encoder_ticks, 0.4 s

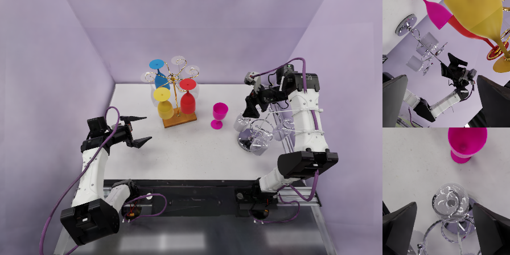R joints -4 94 109 -84 -39 -53, 324 -238 294, 32 61 -72, 85 -52 -6, 74. L joints 17 57 44 -36 56 -86, 256 219 240, 60 -68 -43, 69 17 70, 91. Camera -110 11 858, 51 0 -86, 0 -100 0
2008,3118,3294,1087,1607,1448,74,2246,2696,2546,1637,2682,1073,91

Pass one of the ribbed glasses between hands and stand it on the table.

2004,3119,3307,1073,1585,1437,74,2276,2692,2512,1678,2776,1005,91
